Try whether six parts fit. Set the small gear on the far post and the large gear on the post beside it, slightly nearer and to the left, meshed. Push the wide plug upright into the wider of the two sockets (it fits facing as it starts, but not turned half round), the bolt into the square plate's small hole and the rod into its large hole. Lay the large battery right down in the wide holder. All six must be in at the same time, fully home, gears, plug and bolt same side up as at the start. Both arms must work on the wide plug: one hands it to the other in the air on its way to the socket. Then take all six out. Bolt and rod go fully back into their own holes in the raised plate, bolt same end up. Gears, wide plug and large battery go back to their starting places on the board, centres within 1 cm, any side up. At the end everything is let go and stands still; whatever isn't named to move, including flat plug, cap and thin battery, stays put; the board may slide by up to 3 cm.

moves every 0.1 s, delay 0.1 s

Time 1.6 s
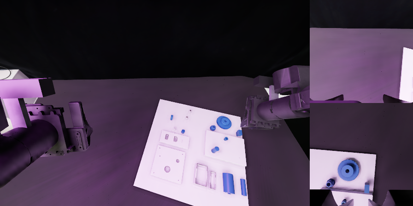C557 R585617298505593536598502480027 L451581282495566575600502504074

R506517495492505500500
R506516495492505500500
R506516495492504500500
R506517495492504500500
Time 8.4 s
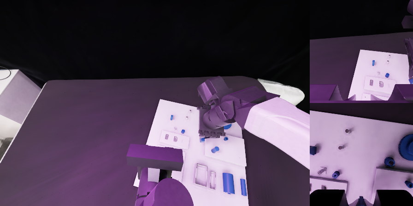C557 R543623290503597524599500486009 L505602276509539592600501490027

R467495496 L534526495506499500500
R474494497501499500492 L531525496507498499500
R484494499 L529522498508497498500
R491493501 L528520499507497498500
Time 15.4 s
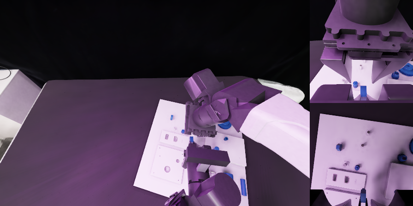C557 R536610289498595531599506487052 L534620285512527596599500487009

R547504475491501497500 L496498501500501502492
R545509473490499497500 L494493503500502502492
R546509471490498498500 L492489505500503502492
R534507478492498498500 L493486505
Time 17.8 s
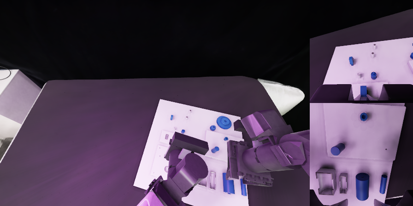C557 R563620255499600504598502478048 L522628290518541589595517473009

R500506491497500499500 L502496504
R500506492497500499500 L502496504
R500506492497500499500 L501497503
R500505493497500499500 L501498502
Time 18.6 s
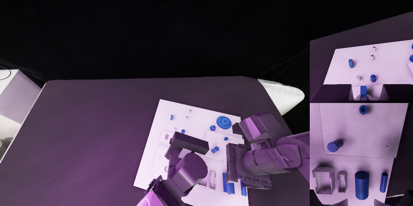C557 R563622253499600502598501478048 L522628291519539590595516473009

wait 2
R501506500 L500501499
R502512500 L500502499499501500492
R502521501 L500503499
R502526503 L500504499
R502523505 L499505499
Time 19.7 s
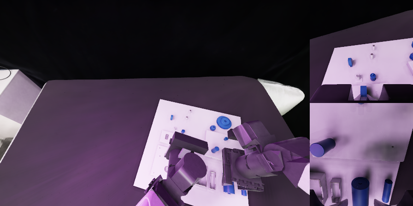C557 R563630252500600500598500478048 L522629291520540589595516472009

R501503504 L501505499
R501503503 L501506498
R502502502 L502504498
R502502502 L503503498
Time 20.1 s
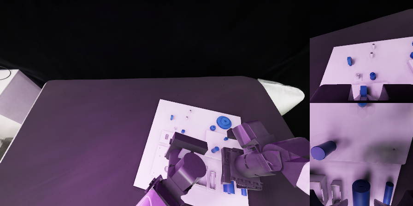C557 R563631252500600501598501478048 L522630291520540589595516472009

R502502502 L502502498501500498492
R501501501 L501502498502500496492
L500502498503500494492
L501502498503500493492
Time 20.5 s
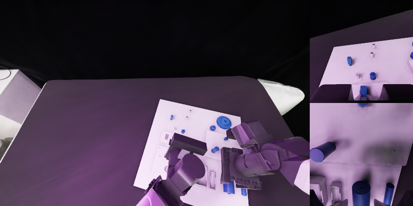C557 R563631252500600501598501478048 L522631291521538590595515472009

L501502498504500493492
L500502498503500492492
L500501498503500492492
L500501499503500491492
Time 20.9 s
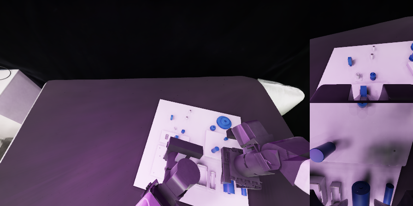C557 R563631252500600501598501479048 L522631290523533592596510472009

L500501499503500492492
L500501499503500491492
L500504499502500494492
L500507498501500495492
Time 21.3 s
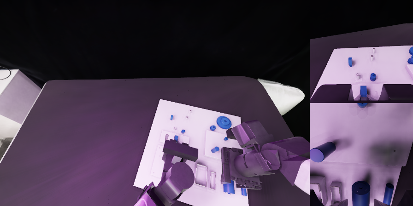C557 R563631252500600501598501479048 L522631290525527593596505472009

L500507498
L500505499
L500504499
L500504499
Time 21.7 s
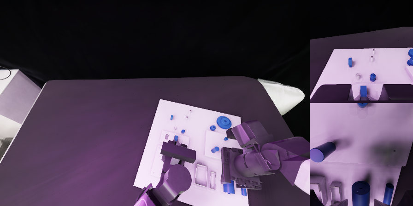C557 R563631252500600501598501479048 L522631290526525593596503473009

L500504499
L500504499
L500504499
L500504499
L500504500
L500504499
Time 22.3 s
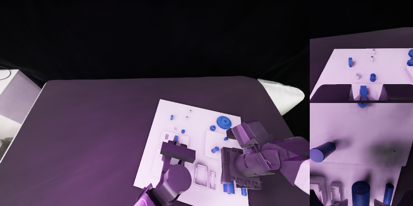C557 R563631252500600501598501479048 L522631290526525593596502473009

L500504499
L500504499
L500504499
L500503500
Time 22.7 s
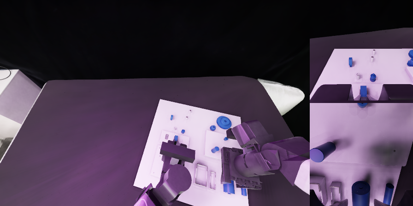C557 R563631252500600501598501479048 L522631290525525593596501473009

L500503500
L500503500
R500500501500500499460 L500503500499500502517
R500500501500500499460 L500503500499500502517
R500500500500500500466 L500503500499500502516
R500500501500500500472 L496501500
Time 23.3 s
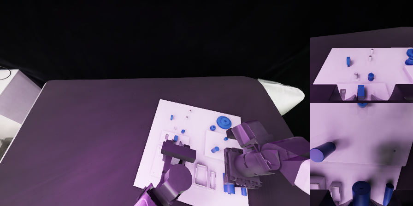C557 R563631252500600501598501479029 L523632290527526593596501472027

R500500500500500500472 L496501500
R500500500500500500472 L497501500
L497501499
L498501499
L498489498501500499500
L499477497503500497500
L497470491503500497500
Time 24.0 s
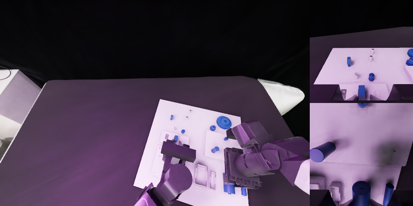C557 R563631252500600501598501479029 L522632290526527593596502472025

L497462486504500496500
R499494502502500500490 L496454485504499494500
R499488503503500501490 L494448487505498493500
R494484503502500501490 L486448489503497494500
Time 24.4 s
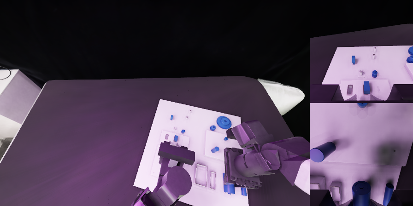C557 R563631253500600501598501479029 L519625286525530592596503473025

R489480503500501501490 L477452492501496495500
R487482501498501501490 L474460494499496496500
R478483502496502501490 L470464496498496496500
R471486502494503502490 L468468496496496497500
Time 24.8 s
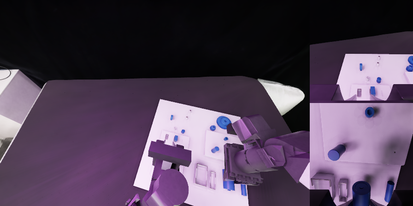C557 R560625255499600503598502479029 L510614284520531593597502478025

R465487504493504502490 L468467496495497497500
R474491501495504502490 L481471497498499496500
R474495500494505502490 L483467499499499495500
R473498500494506502490 L482464499499499495500
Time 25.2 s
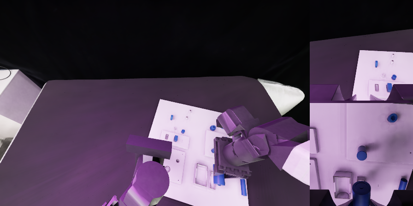C557 R551622258498600500598502478029 L499611283515540590598504482025

R466500503493505502490 L474457501499497495500
R473500502495504503490 L483458503502498493500
R481501500496504502490 L484459502502499494500
R488504498497504502490 L481464499500500495500
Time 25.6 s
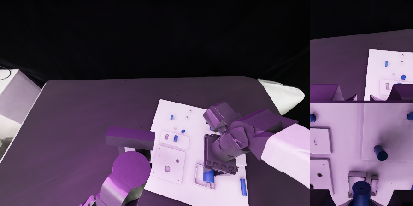C557 R544622260497600497597502476029 L490604283510545589599503488025

R488507499497503501490 L473461499499498496500
R489506499497502502490 L482462501502499495500
R490505500498502502490 L484461501502500496500
R492503501 L481463500501500497500
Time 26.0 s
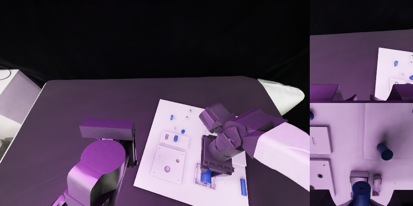C557 R542624259498600494597501474029 L480599282505552585600501493025

R493503502 L472460501500499498500
R494503501 L481462502504500497500
R494503501 L480465502502501498500
R494502500 L476471502499500499500
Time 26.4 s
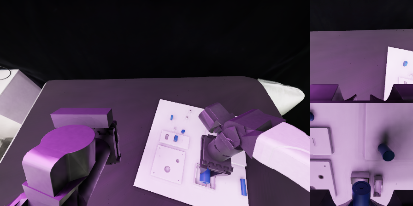C557 R542624260497600494596501474029 L470594281500558581600502498025

R495502500 L472471504498499499500
R495502500 L471471506499499500500
R495502500 L479474504500501500500
R496501500 L485476504501502500500
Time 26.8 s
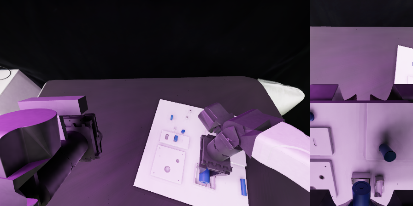C557 R541625260496600494596502473029 L458589281495566575600502504025

R498500500 L489477505503502500500
L491477507504502500500
L493477508505502500500
L497478509507502500500
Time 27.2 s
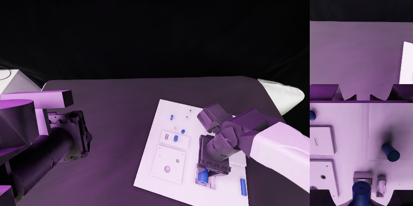C557 R541625260496600494596502473029 L453588280494570571600503505025

L498477510508502500500
L498477510509502500500
L495475512509502500500
L494475512509501500500
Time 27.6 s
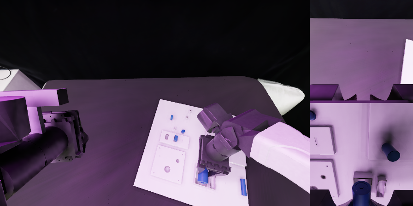C557 R541625260496600494596502473029 L451587279494572569600503505025

L496476513509501500500
L499477512509502500500
L502478512510502500500
L502479513510502500500
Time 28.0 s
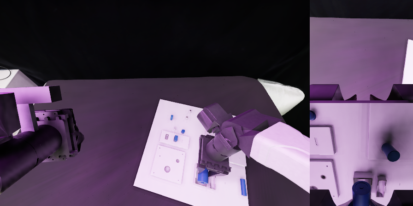C557 R541625260496600494596502473029 L450587279494573568600503506025

L502479513511502500500
L502478514511502500500
L502478514511502500500
L502479514511501500500
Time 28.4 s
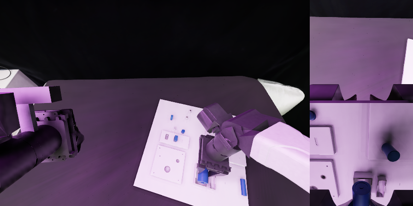C557 R541625260496600494596502473029 L450586279495573568600502505025

L501481512510501500500
L501486509508501501500
L501489505506500500500
L501493503503500500500
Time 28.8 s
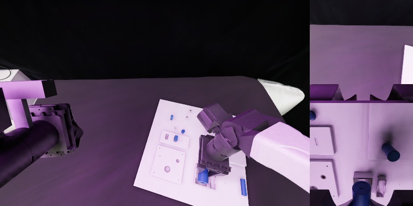C557 R541625260496600494596502473029 L450582282495567574600502505025

L501498501
hold
L500503499
L500504499
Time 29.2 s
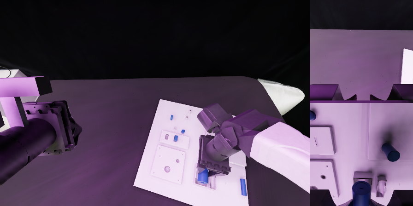C557 R541625260496600494596502473029 L450581283495566575600502505025

L500504499
L500504499
L500504499
L499504499
L500503499
L500504499
R500501500 L500503499
R500502499 L500503499
R500503499499500499490 L500503498
R501504499 L500502498
R501505499498500499490
R501506499
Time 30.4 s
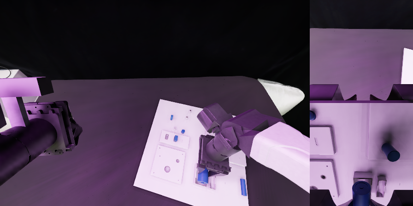C557 R541625260496600494596502473029 L450581282495566575600502505025

R501507499497500499490
R501508499497500498490
R501507500
R501506500
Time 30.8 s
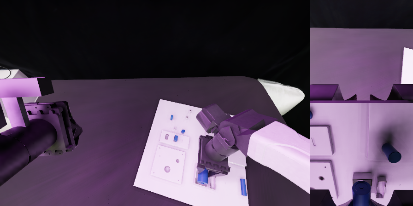C557 R541626259497600491596501473029 L450581282495567574600502505025

R501505501
R501504502
R501505501502500499490
R500505501505500498490
R500505500508500498490
R501503499510500497490
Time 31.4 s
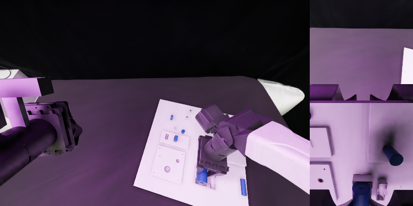C557 R541628260497600493596501473029 L450581282495567574600502505025

R500502500509500498490
R500504503507501499490
R500508504504501499490
R501510502
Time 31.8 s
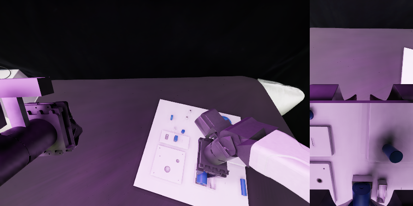C557 R541628259498600499596501474029 L450581282495567574600502505025

R501510501
R501512501
R500511501
R501509501
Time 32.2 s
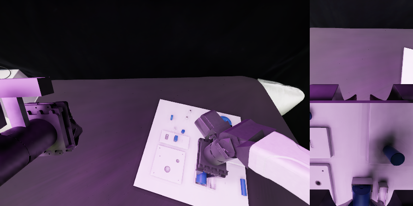C557 R541630259498600500596502474029 L450581282495567574600502505025

R500507501
R500507501
R501507501
R501507501
R501506501
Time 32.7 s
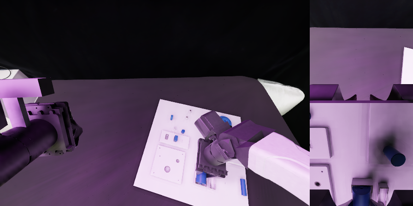C557 R541631259498600500596502473029 L450582282495567574600502505025

R500505501
R500502501
hold
hold
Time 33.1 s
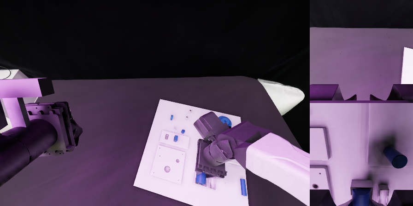C557 R541631259499600500596501473029 L450582282495567574600502505025

hold
R500500501500500500518
R500499500500500500518
R500499500500500500518
R500498498
R500490496499500501500
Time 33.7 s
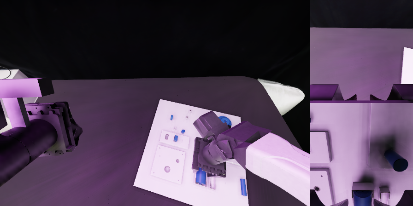C557 R541632261499600503596501473046 L450582282495567574600502505025

R500482496500500502500
R501473496501500501500
R501464497
R506460505507498501500
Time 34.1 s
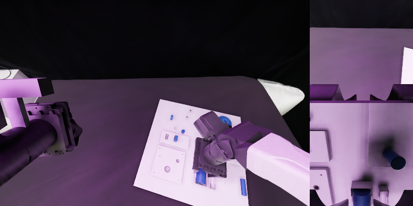C557 R541629260500600502596501473046 L450582282495567574600502505025

R511461510511496500500
R520468516516495499500
R526472522519493497500
R531477528523492497500
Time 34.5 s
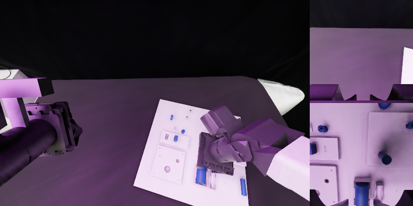C557 R544621265499599517597505476046 L450582282495567574600502505025

R532482529524491496500
R531486529525490495500
R529487532526489495500
R528486535527489495487
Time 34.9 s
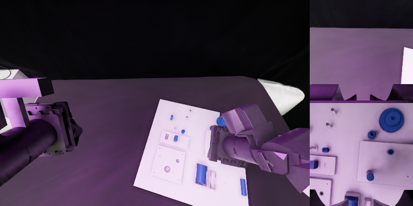C557 R553618273501592539598506483046 L450582282495567574600502505025

R527485537528488496487
R526484538529488496500
R525484538529488495506
R523485538529488495500
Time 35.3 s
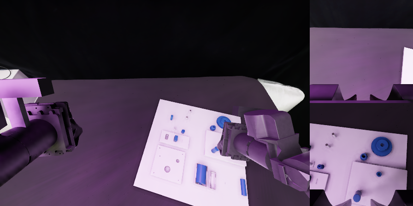C557 R562618282501580560599505491032 L450582282495567574600502505025

R522485539529487496500
R519492536525487496500
R516497533522487496500
R507500525515488497500
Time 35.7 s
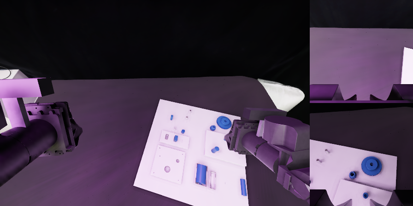C557 R571620291500565576600502498033 L450582282495567574600502505025

R502505516508490498500
R498509507502492499500
R497512501498494500500
R498510499497495500500
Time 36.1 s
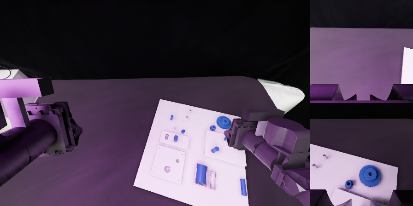C557 R572623295497561579600500504033 L450582282495567574600502505025

R499512496495496500500
R500511494495496500500
R500511494495497500500
R500511493495497500500
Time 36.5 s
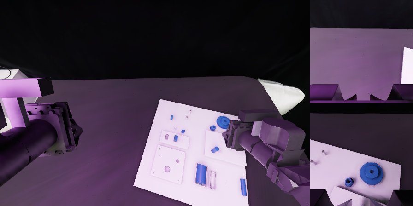C557 R572626294496564577600500504033 L450582282495567574600502505025

R500511492495497500500
R500511492495497500500
R500510492495497500500
R500510492495497500500
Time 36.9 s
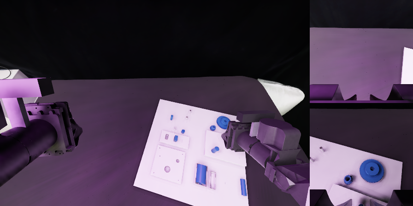C557 R572629293496566575600500504033 L450582282495567574600502505025

R500509492495497500500
R500508492495497500500
R500506493496497500500
R500505493496497500500
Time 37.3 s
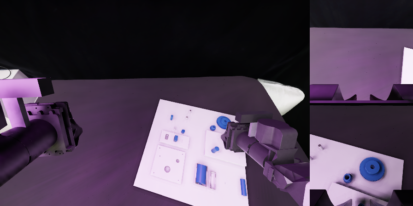C557 R572630293497567574600500504033 L450582282495567574600502505025

R500504493497497500500
R499504493497497500500
R499504493497497500500
R499503494497498500500
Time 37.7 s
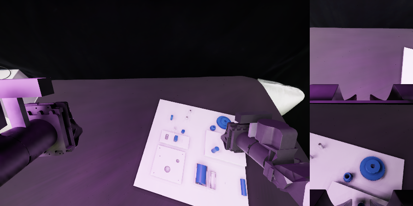C557 R571631292495568573600500506033 L450582282495567574600502505025

R500502496
hold
hold
R500498501
